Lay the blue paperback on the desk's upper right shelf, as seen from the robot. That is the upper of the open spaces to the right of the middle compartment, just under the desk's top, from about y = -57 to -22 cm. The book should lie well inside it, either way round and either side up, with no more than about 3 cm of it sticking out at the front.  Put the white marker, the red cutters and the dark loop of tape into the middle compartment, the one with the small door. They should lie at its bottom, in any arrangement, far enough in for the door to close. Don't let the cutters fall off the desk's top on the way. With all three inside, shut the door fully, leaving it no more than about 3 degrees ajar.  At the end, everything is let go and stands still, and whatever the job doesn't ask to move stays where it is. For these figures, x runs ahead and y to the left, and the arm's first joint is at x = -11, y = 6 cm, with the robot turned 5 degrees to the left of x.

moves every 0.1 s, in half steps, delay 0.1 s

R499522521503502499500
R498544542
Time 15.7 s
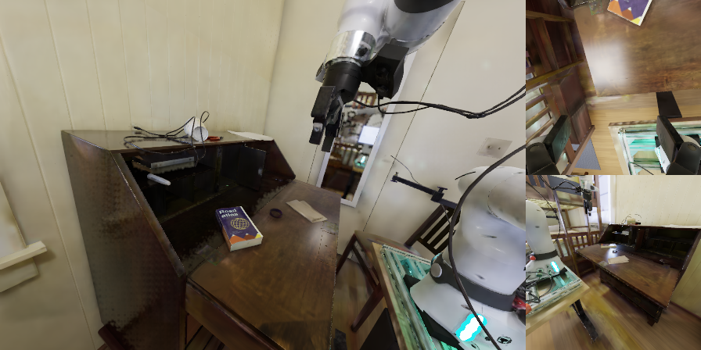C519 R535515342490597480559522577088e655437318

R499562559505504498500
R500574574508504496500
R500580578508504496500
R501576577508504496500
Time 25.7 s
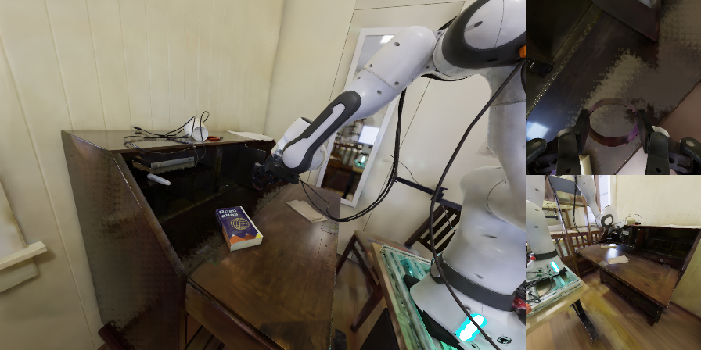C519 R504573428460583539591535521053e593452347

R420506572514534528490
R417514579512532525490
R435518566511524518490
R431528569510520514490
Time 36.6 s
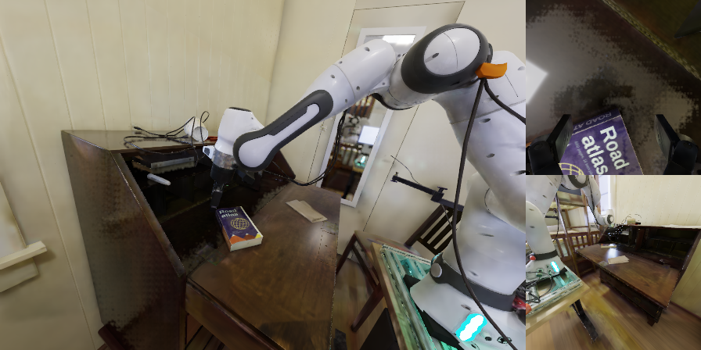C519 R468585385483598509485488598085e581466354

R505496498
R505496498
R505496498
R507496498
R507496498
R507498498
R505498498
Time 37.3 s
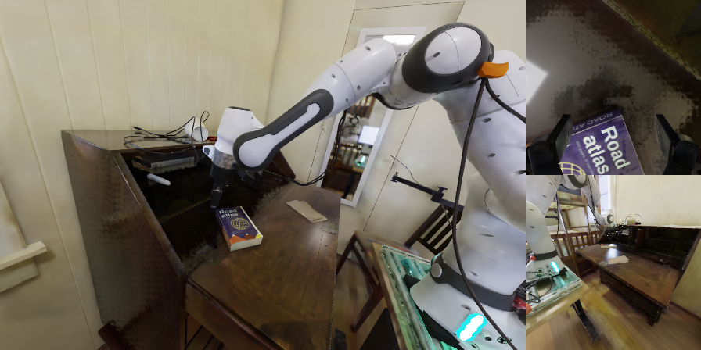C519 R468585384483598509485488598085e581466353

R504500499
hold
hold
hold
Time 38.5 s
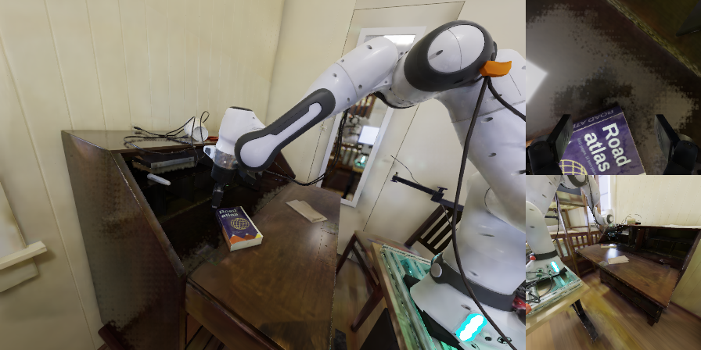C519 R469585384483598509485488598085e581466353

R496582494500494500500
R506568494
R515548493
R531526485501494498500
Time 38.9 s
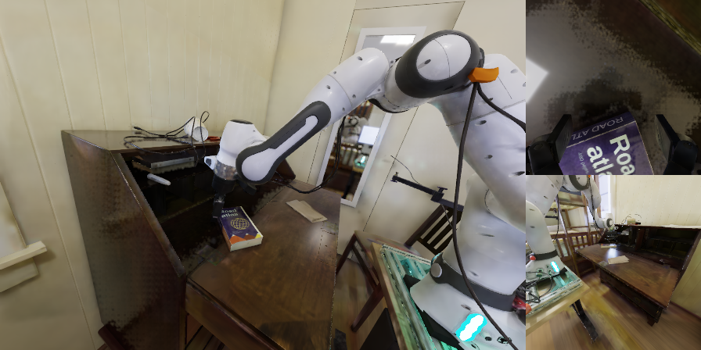C519 R471594383482598508483489598085e579468354

R541512478501492496500
R555502470502490494500
R565496465500486494500
R582494459501484492500
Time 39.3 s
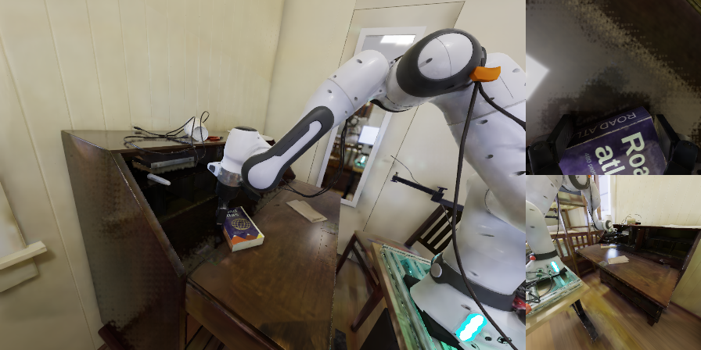C519 R476597379483598508481489598085e581466354

R596496455499482491500
R583498461499484491500
R590500461497484490500
R591498464496482492500
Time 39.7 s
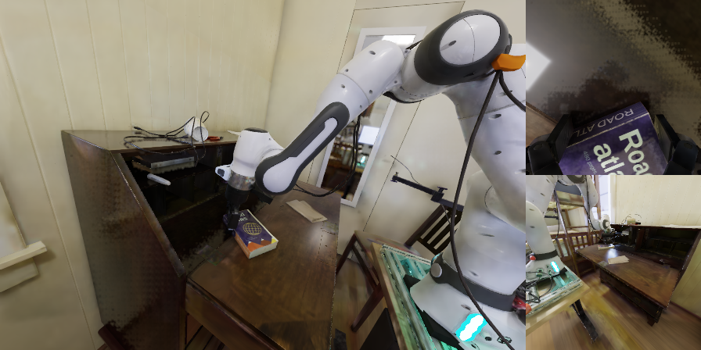C519 R486597375486599507476490597085e584461352

R577498467498482493500
R585498468498482493500
R588496467498482493500
R576496471498484493500
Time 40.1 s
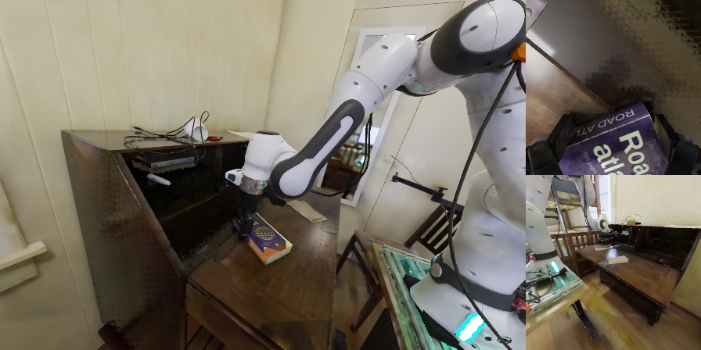C519 R497598370489599505470492595085e589457350

R584496472498482493500
R588496473498482493500
R574496477498484495500
R579496479498482493500
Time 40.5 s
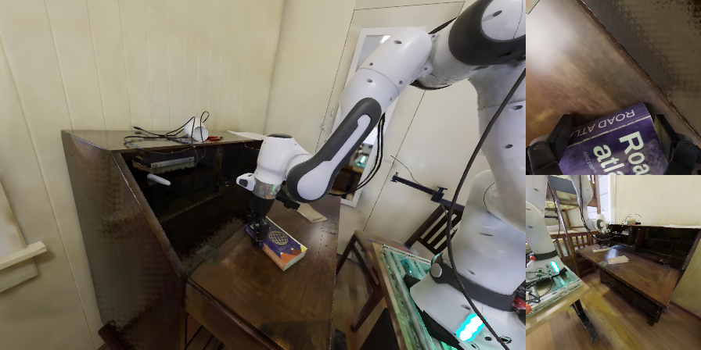C519 R508599366492600504464494593085e594452349

R584496478498482493500
R572494483498484495500
R578494483499484496500
R584494483498482495500
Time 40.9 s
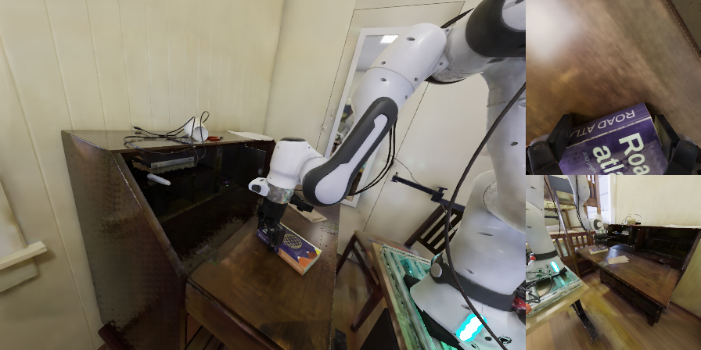C519 R519600364495600503459496591085e598449347

R571494484499484496500
R577492486498484495500
R581492486499484496500
R569492490499484496500
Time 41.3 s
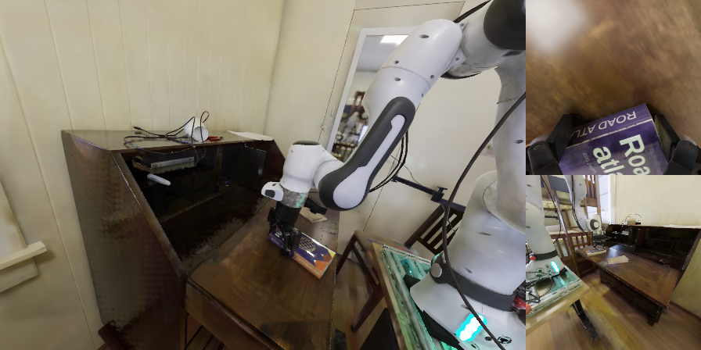C519 R531600362498600502453497588085e603446345

R568492492499486496500
R561490494499486496500
R553490495499486497500
R539490497499488497500
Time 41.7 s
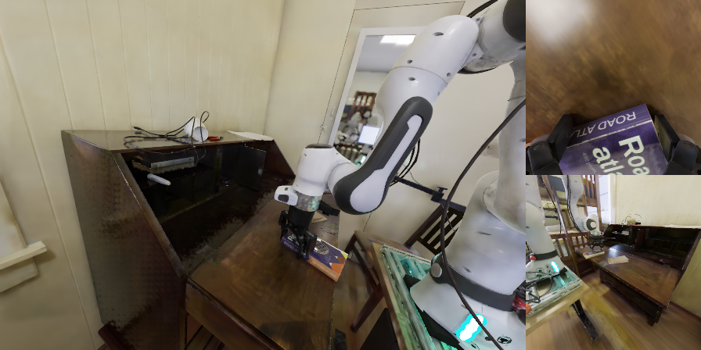C519 R543601360501600502448499586085e607443343

R530490498501490498500
R525492500501490498500
R521492501500492500500
R520494503500492500500
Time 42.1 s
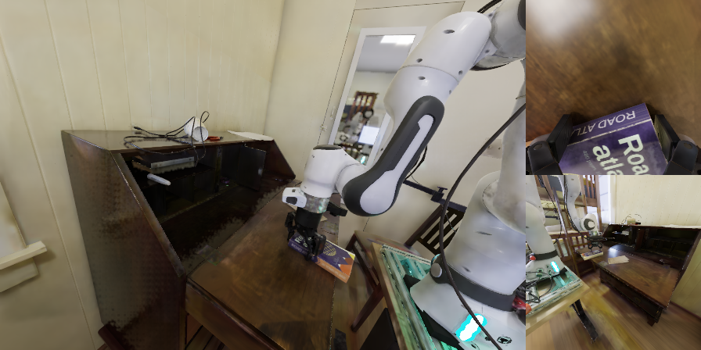C519 R548601359502600502446500584085e610442341

R518494504500492500500
R516494503498492499500
R514494503498492499500
R512494502498492499500
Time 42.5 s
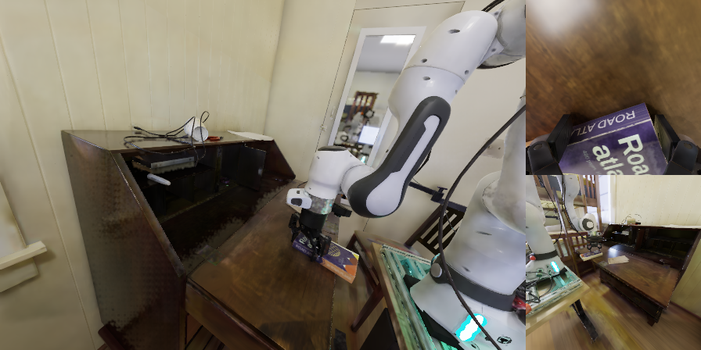C519 R551601359503600502445500584085e611441341

R506494502500492500500
R501494503500494500500
R497494503
R494494504
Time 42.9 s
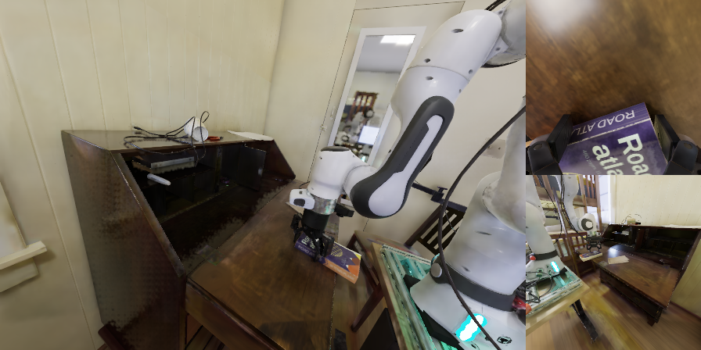C519 R553601359503600502445500583085e612441340

R494494504
R494494504
R494494504
R494494504
R494494504
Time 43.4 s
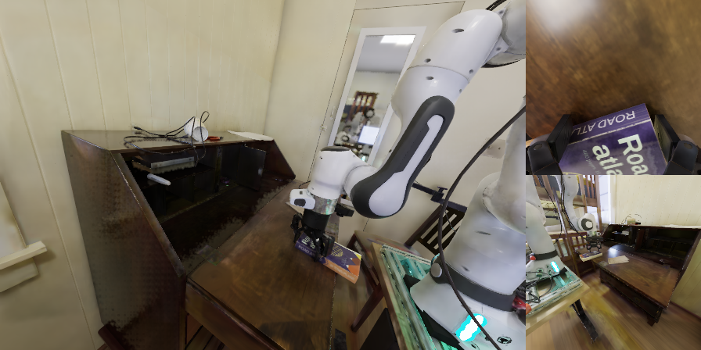C519 R553600359503600502443500582085e612441340

R494496504
R495496502
R496498501
hold
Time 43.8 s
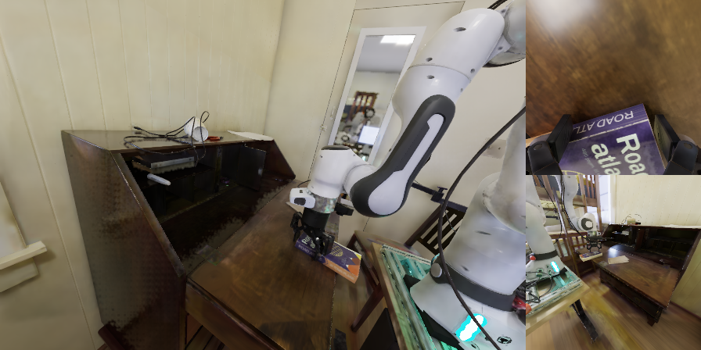C519 R552600360502600502443500582085e612440340

hold
hold
hold
hold
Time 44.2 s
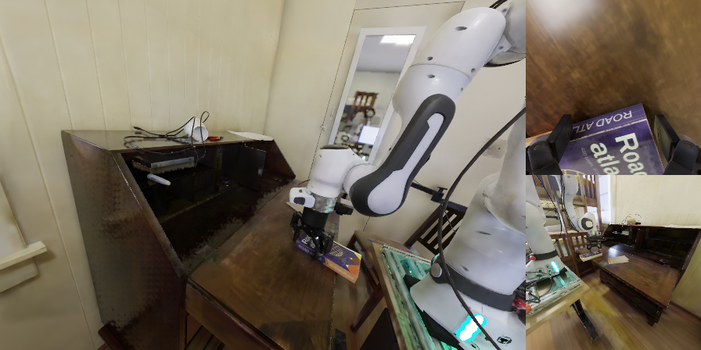C519 R552600360503600502443500582085e612440340

hold
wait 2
R486478497
R473452499
R478426509496502501500
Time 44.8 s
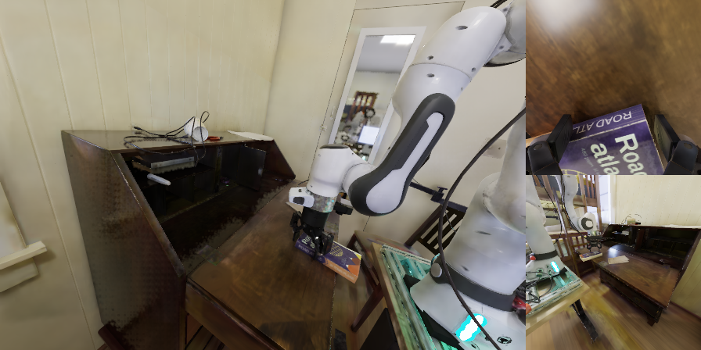C519 R551599359503600501443501582085e613440339

R492406523496506501500
R522420540486516504500
R548442551477524505500
R565464557471530505500
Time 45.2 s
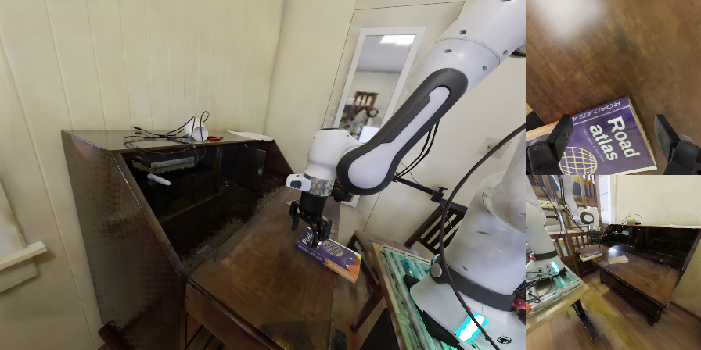C519 R550587362502600493450507586085e620437332

R576480560466534505500
R577488559465536505500
R574488555463538504500
R569486556463538504500
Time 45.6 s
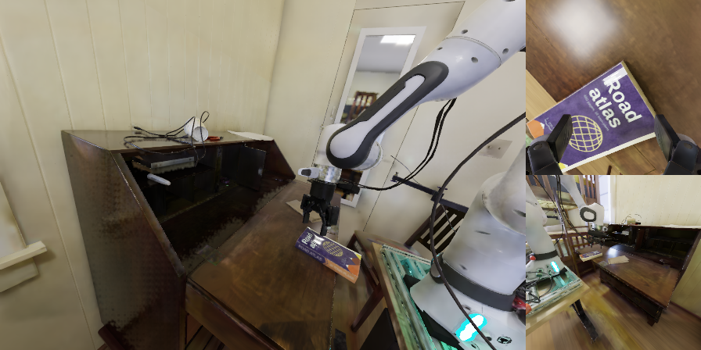C519 R559585369498597477464521591085e624436332

R565486557463538504500
R562486558462538506500
R562490558462538506500
R562496560463538504500
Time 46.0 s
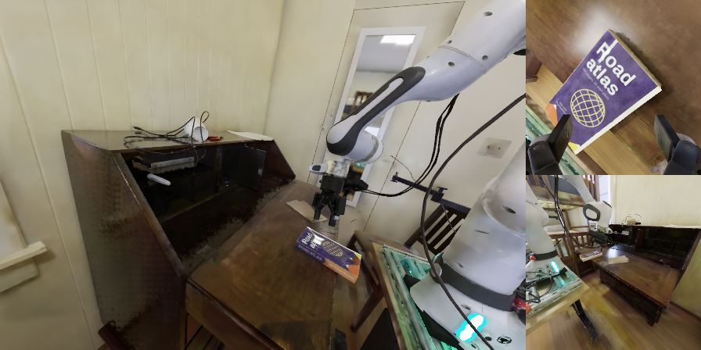C519 R569581376489591459482538590085e627436336

R564498560461538503500
R564502560461538503500
R564504560459540503500
R563510550459540503500
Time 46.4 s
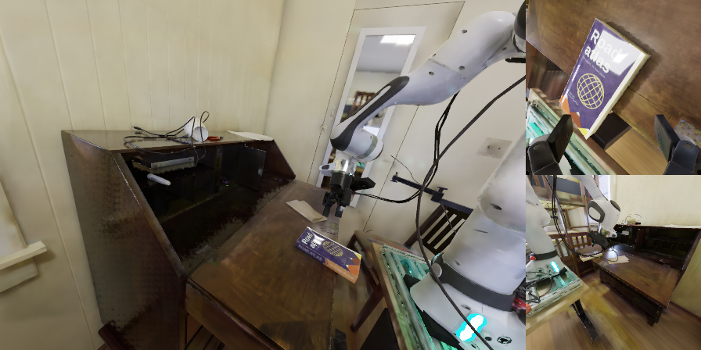C519 R578578383478581446497555583085e627438343

R563514539459540503500
R563522520459538503500
R563528503459538503500
R562536481460538501500
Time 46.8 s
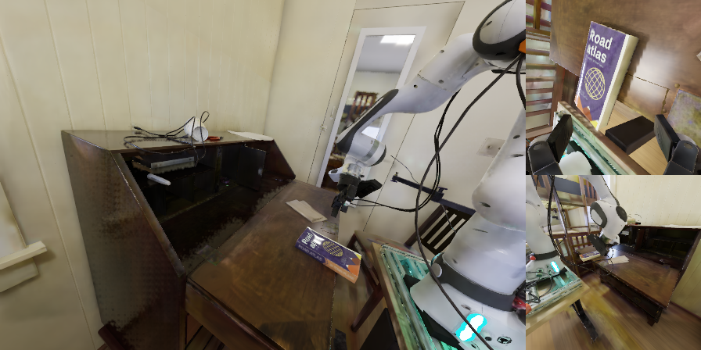C519 R586578387463568436511571569085e628441353

R561542466460540501500
R559548451460540501500
R560550436460540501500
R555552432461536501500
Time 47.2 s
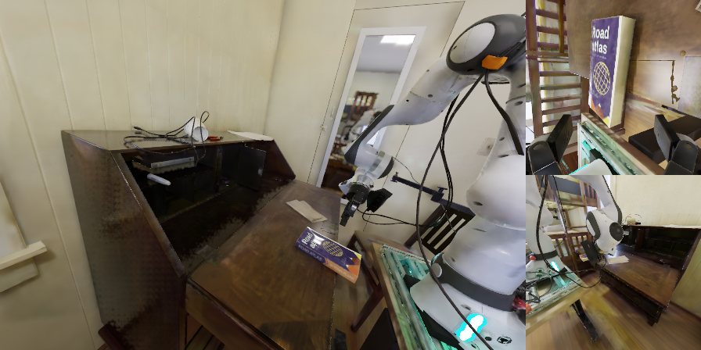C519 R593581383449554433521584550085e629444362

R546552435466532501500
R534542452477522498500
R519540462484514497500
R509538469491508497500
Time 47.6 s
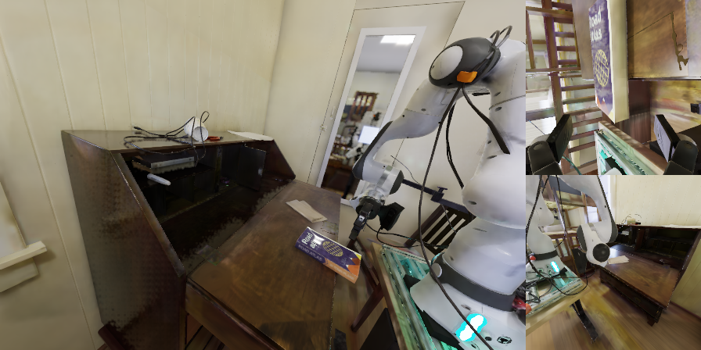C519 R598588374438542434526591533085e630449371

R503536473492506497500
R506530477495504496500
R505532479498502495500
R505532480498500493500
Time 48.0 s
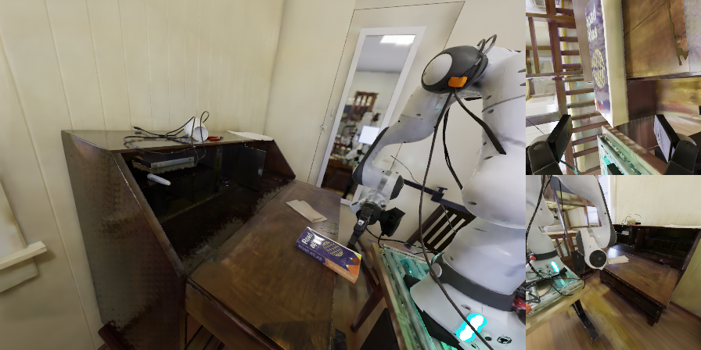C519 R597590372435539434526592529085e630452374

R505532480500500494500
R505536480500500494500
R505538479501500492500
R507538479501498492500
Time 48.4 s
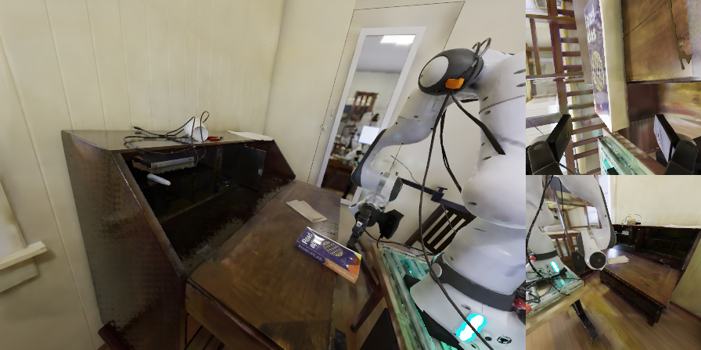C519 R595591371435538434525592529085e629453375

R509534480501498492500
R512530483501498492500
R513526486501498492500
R515524488501500492500
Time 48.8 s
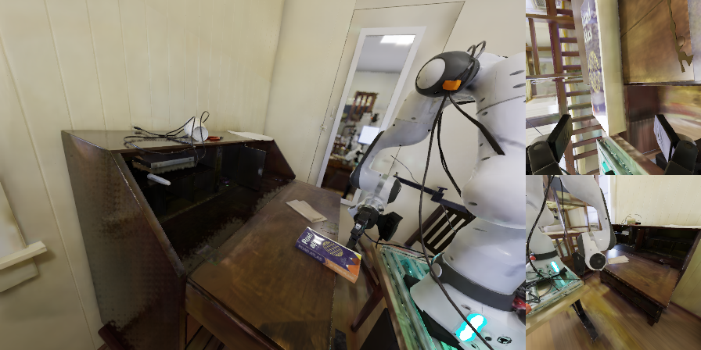C519 R594593370435538434525593528085e629454376

R517522489503500492500
R517522489503500492500
R515518488500498494500
R510512491
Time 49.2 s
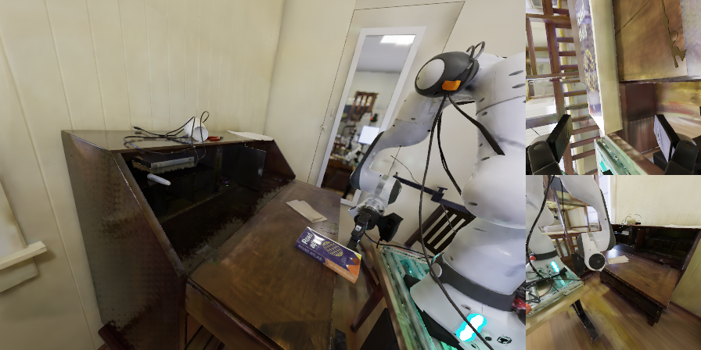C519 R595594370436539434527592529085e628454377

R506508496
R504504499
R504500501
R503498503
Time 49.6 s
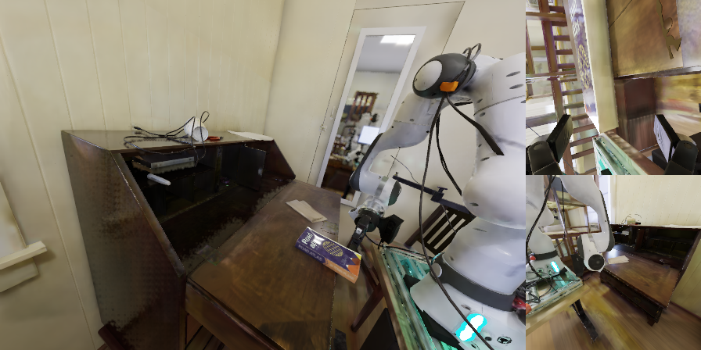C519 R596596368437540434528592529085e628455377

R503496503
R501496503
hold
hold
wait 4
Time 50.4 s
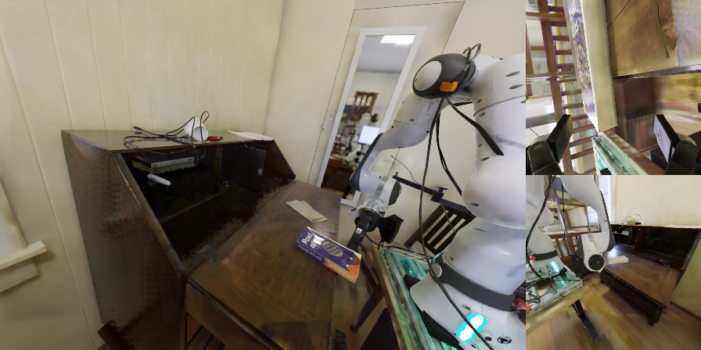C519 R596596369437541434528591529085e628455377

R499496497
R499496497
R479496480
R463496462
R447498446
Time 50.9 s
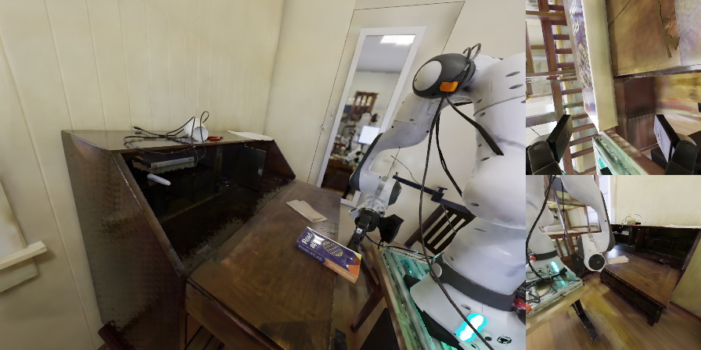C519 R596596367437540433527592529085e627454377

R439498438
R447502446505504498500
R456502455505504498500
R473502474506506496460
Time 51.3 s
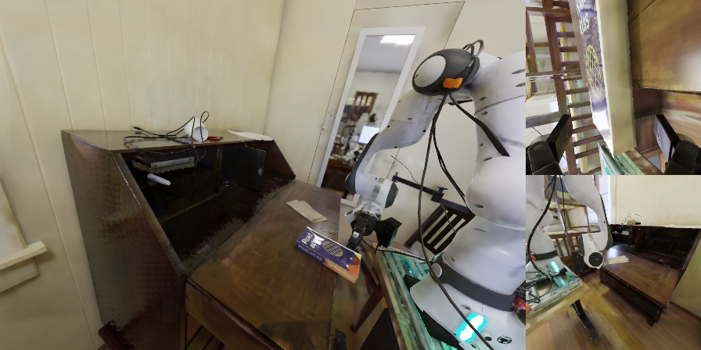C519 R588595360438538431526593527085e624454376

R485502488505506498460
R492504497507506498460
R496504501505506498460
R496504501505506498460
